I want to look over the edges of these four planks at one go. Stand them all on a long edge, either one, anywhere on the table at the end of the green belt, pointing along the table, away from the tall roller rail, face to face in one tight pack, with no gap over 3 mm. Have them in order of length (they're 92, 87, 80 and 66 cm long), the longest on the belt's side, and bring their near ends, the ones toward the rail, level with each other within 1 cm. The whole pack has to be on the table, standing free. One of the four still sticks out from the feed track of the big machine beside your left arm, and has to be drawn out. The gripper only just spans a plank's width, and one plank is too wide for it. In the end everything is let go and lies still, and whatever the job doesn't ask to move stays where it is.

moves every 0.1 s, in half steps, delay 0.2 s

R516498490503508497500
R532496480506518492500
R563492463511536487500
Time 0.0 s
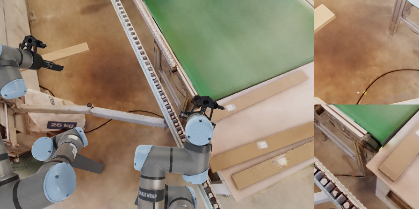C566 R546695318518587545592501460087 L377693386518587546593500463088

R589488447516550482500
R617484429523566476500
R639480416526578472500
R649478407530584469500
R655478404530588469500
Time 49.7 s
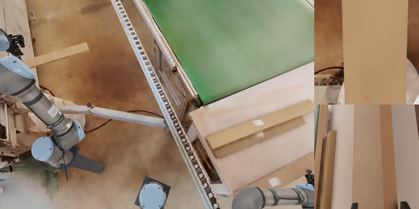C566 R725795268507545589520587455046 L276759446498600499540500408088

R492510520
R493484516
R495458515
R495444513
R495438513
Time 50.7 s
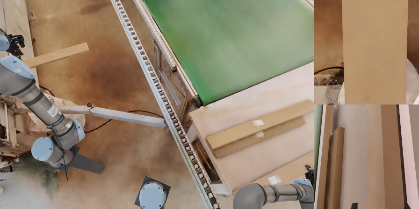C566 R722790273507545589520587454038 L276759446498600499540500408088

R500448500500500500476
R500450500500500500480
R502456500500500498480
R502470500500500498480
R502482500
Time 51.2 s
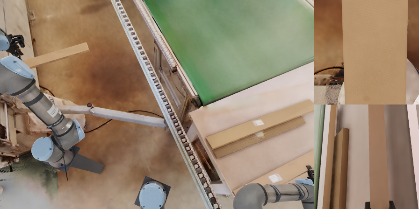C566 R722785273507545589519587454019 L276759446498600499540500408088

R502486500
R502490500
R500490500
R500492500
R500494500
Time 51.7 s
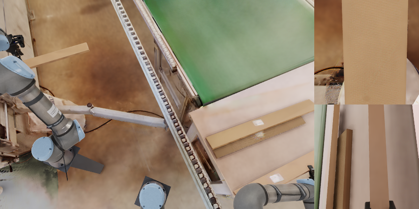C566 R722784273508546589520586454019 L276759446498600499540500408088

hold
hold
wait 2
R490492527491500498490
R480480556484500493490
R463462601468500487490
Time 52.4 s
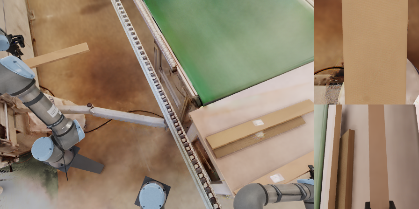C566 R722782274508545589520586454019 L276759446498600499540500408088

R451444636457500481490
R440432663448502479490
R433424677443502476490
R429424686441502474490
R428424688440502472490
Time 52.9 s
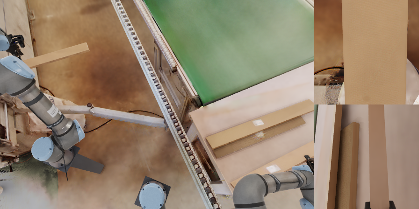C566 R716776291511561578527574438019 L276759446498600499540500408088

R426430693440502472490
R425436695442502472490
R425446697443502474490
R424454700445500475490
R424466701445500475490
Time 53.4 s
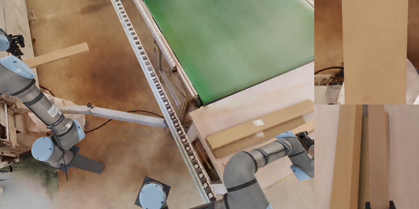C566 R705765321521580556535548419019 L276759446498600499540500408088

R423476704448500477490
R423484704448500477490
R423486706450502476490
R425504703454502478490
R425524703456502479490
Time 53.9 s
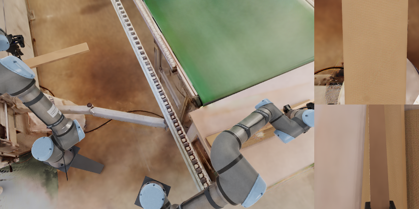C566 R693761351531589533539519410019 L276759446498600499540500408088

R430568688465500483490
R435602675475500487490
R447618645484500491490
R455626619491500496490
R469608583495500497490
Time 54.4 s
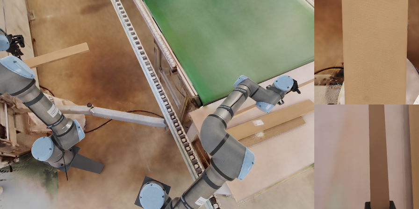C566 R683769379539591516540499408019 L276759446498600499540500408088

R481588553
R491560531
R497538515
R500522508
R501512504
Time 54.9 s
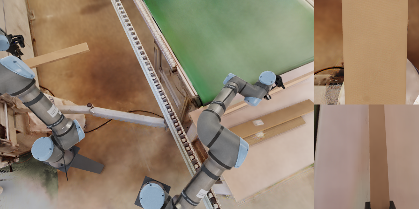C566 R679782389540591514540497408019 L276759446498600499540500408088

R502508502
R502506502
hold
hold
hold
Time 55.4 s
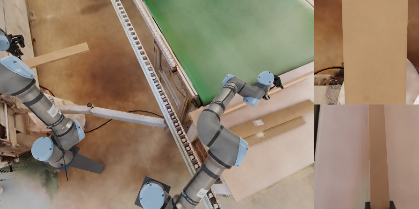C566 R679783390540590514540497408019 L276759446498600499540500408088

hold
hold
R498500498498500500514
R498498498498500500507
R498464498498500500507
R500428498500500500507
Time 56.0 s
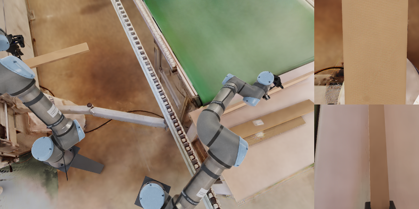C566 R679783390541590514539496408019 L276759446498600499540500408088

R503406477503516503507
R506388454505532505500
R511416411508560510500
R515450376509584514500
R517480349512602518500
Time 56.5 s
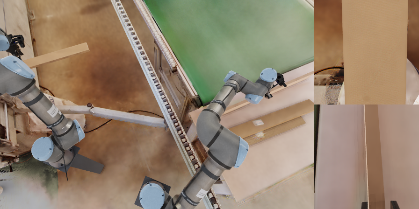C566 R679773387540591511532497405026 L276759446498600499540500408088

R518504332511612520500
R519514321513618520500
R518518318513620520500
R518520318513622520540
R518522318513622522540
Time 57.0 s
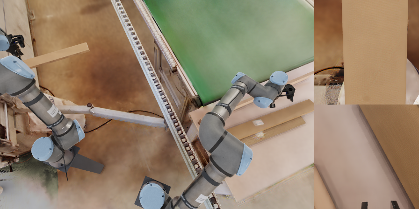C566 R682772364532595496478504403026 L276759446498600499540500408088

R517524320513622522540
R517524322513620522540
R514530351510610518540
R510542381510598516539
R506548419507576513525
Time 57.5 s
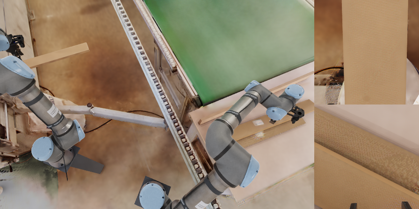C566 R684776337516598487424504435062 L276759446498600499540500408088

R503550450507558511521
R502538473504538507517
R501524485503524503507
R502514491500512502500
R501506496500506502500
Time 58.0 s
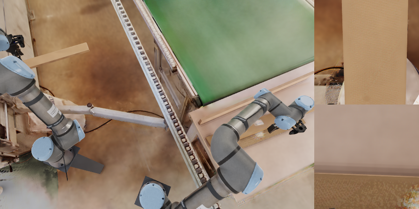C566 R685783328506599486407500463087 L276759446498600499540500408088

R502502498
hold
hold
hold
hold
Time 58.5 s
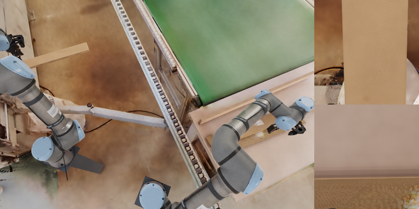C566 R685784327505599486406500466087 L276759446498600499540500408088

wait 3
R500524500
R500548500
R498568502
R497582505
R492566518
R486548530
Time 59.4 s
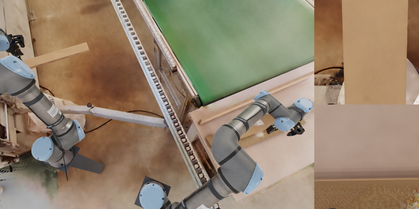C566 R685789327505599487406500466087 L276759446498600499540500408088

R483530541
R480516548
R479510552
R480504556
R479496554
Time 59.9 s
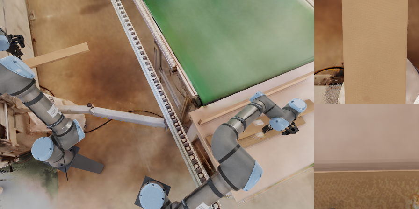C566 R684795332505599486406500466087 L276759446498600499540500408088

R481490553
R479464552
R476442550
R457440573
R436444596
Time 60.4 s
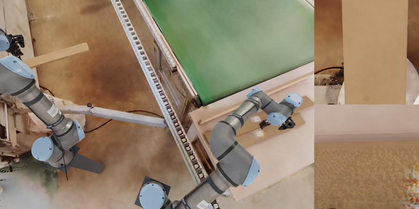C566 R681793339504599486406500466087 L276759446498600499540500408088

R420452618
R407462634
R418472619
R430478600
R452484568
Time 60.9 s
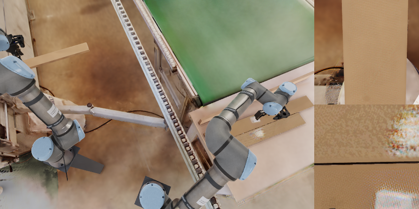C566 R671787354504599486406499466087 L276759446498600499540500408088

R470488542
R482492522
R490494512
R495494507
R497494505
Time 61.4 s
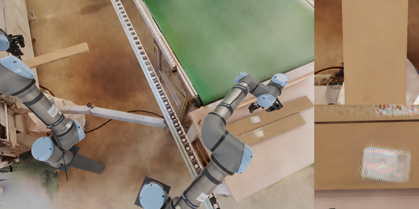C566 R665785362504599486406499466087 L276759446498600499540500408088

R498494502
R500496502
hold
hold
hold
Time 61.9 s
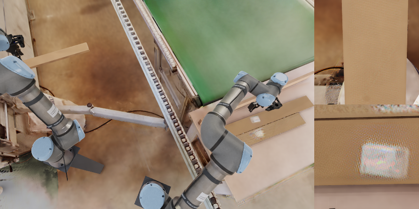C566 R664785363505599486406500466087 L276759446498600499540500408088

hold
R502526498
R501550496
R501574496
R501596494
R504590483
R508578470
R517556449
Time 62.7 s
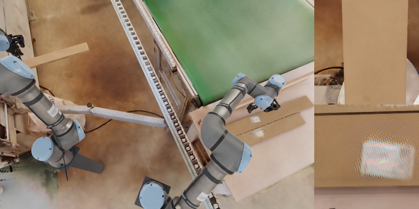C566 R665792363505599487406500466087 L276759446498600499540500408088

R523538431
R530524413500498500500
R536510404
R539510393
R500500500
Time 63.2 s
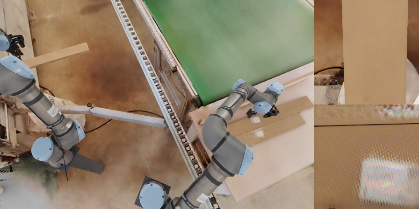C566 R668797356505599488406501465088 L276759446498600499540500408088

R500500500
R493498516
R493498516
R494504512
R497506505
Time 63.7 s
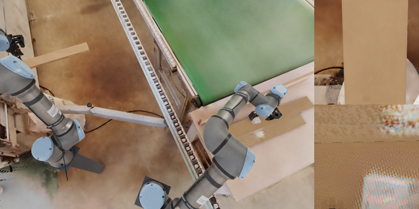C566 R669796354505599488406501465087 L276759446498600499540500408088

R497508503
R498508500
R498506500
hold
hold
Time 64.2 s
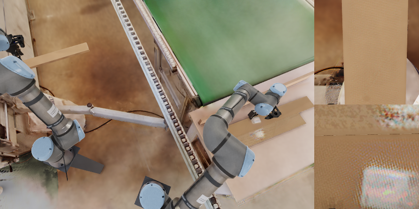C566 R668797355505599487406500465087 L276759446498600499540500408088

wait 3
R496486511
R491474523500502500500
R481476541
R474482559
R475504553
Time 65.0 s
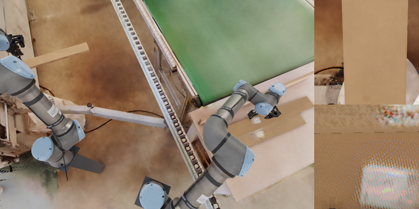C566 R667796356505599487406500465087 L276759446498600499540500408088

R479524544
R486534528
R491538516
R496530509
R497522505
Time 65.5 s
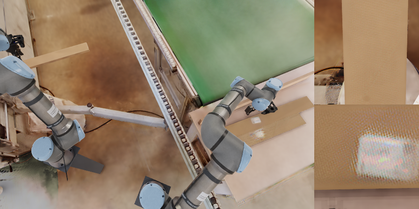C566 R664797363505599487406500466087 L276759446498600499540500408088

R498514502
R498508500
R498504500
hold
hold
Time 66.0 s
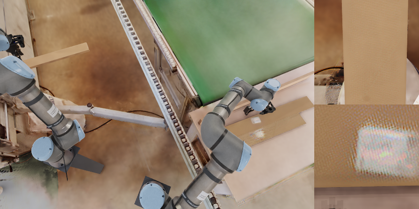C566 R664800363505599487406500466087 L276759446498600499540500408088

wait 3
R505496487
R512494473
R517494457
R525490445
R532490431
R535492420
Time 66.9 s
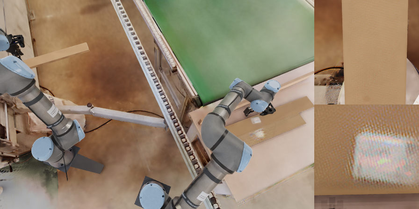C566 R665800360505599487406500466087 L276759446498600499540500408088

R539492409500498500500
R542494402
R543494400
R543494398
R543494398500498500500
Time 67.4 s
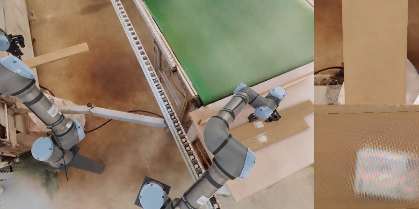C566 R670800348504599487406499465087 L276759446498600499540500408088

R543494398
R543494398500496500500
R543494398
R543494398
R543494398
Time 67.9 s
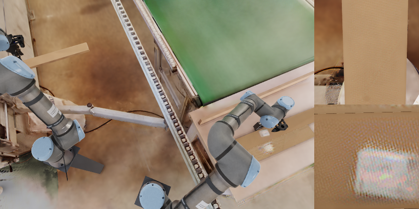C566 R676800334504599487407499464087 L276759446498600499540500408088

R543494398502498500500
R542494396
R542494396500496500500
R542494396
R543494398
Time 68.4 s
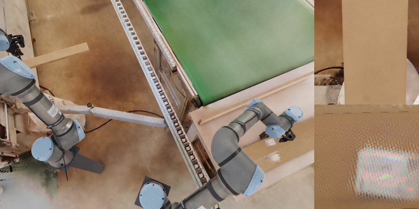C566 R681800319504599487407499463087 L276759446498600499540500408088

R543494398
R539494409
R535494418
R528494432
R524494443
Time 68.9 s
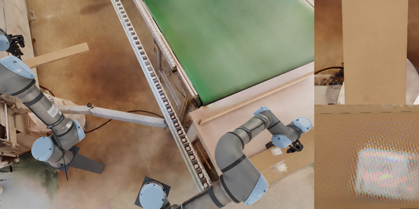C566 R687800305504599487408498461087 L276759446498600499540500408088

R517494459
R512494473
R508494482
R506494488
R505494493
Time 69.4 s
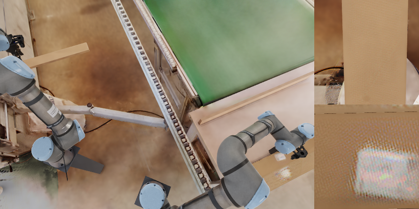C566 R690800299504599487408498461087 L276759446498600499540500408088

R503496497
hold
hold
hold
hold
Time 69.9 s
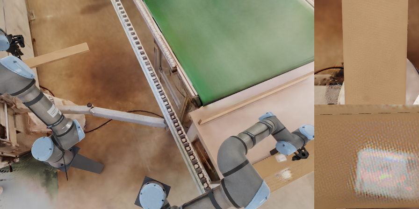C566 R690799297504599487408499462087 L276759446498600499540500408088

R498466502502496498500
R498432502503494497500
R507428468518476488500
R514436433528460479500
R526452390544442470500
R534464359553428461500
R540472339560418456500
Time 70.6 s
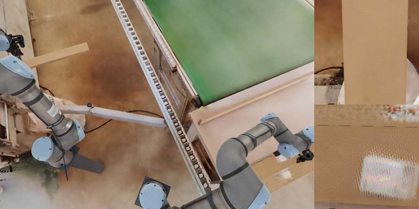C566 R692791293511599496413507452087 L276759446498600499540500408088

R541474327563414451500
R540474323564412449500
R539474319566410448500
R533482339568410446500
R525496357568410448500
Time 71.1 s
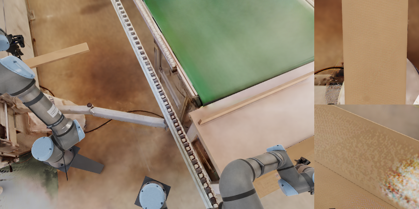C566 R699786269526590536445544429087 L276759446498600499540500408088

R516512406568412448460
R503528448566414448460
R494538481559422454460
R489542505554432459490
R490536510542448470467
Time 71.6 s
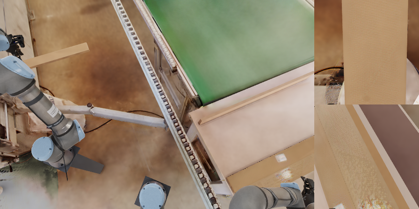C566 R702787253520564574494576436079 L276759446498600499540500408088

R490530512532462478481
R494522510522476487495
R495516505513486493500
R497512503507494496500
R498510500
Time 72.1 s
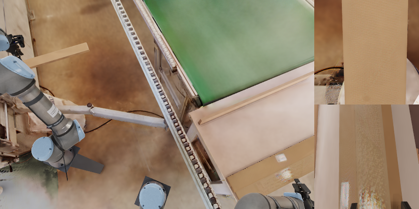C566 R700791254509547588518586452046 L276759446498600499540500408088

R498508500
R498508500
R498506500
R498504500
hold
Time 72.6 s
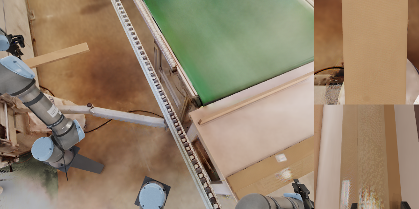C566 R700791255508546589519586454046 L276759446498600499540500408088

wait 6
R496508501
R493516504
R487526517
R483532533
R481534541
